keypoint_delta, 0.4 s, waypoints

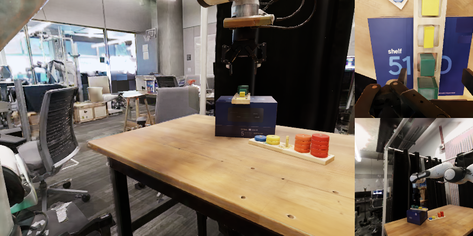R 225 18 782, 0 100 0, -95 0 31, 74. Camera 224, -1 21 98, 100 3 0

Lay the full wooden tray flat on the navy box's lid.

R499500499497500501505500497
